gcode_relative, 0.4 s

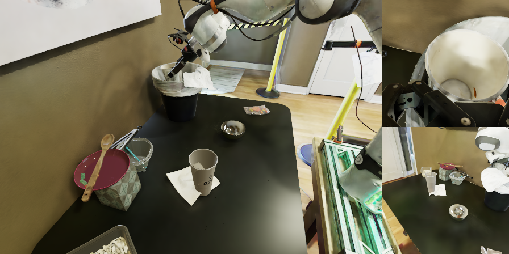R 813 -263 292, 69 20 -70, 27 -96 0, 82. Camera 351 559 652, 33 -73 -60, -92 -39 -3

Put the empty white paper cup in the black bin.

G91 G1 X-0.4 Y-0.3 Z1.5 A-0.1 B0.1 C0.1 S82.0
